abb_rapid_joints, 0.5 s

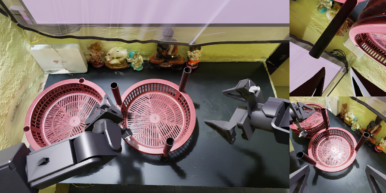R joints -25 44 2 -79 -67 58 66, 465 -329 321, 46 64 -61, 81 -58 0, 99. L joints 45 -6 -73 81 -39 -55 -76, 522 -1 228, 93 23 -30, -36 72 -59, 45. Camera 266 -146 793, 44 2 -90, 1 -100 -1
T_ROB_R: MoveAbsJ [-24.7,43.8,2.4,-78.7,-66.6,57.9,66.4], vmax, fine, tool0;
T_ROB_R: g_MoveTo 99.1;
T_ROB_L: MoveAbsJ [45.3,-5.5,-73.1,80.9,-39.0,-55.1,-76.4], vmax, fine, tool0;
T_ROB_L: g_MoveTo 45.0;

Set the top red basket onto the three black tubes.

T_ROB_L: MoveAbsJ [35.1,-9.4,-62.4,88.5,-46.5,-39.8,-77.0], vmax, fine, tool0;
T_ROB_L: g_MoveTo 45.8;
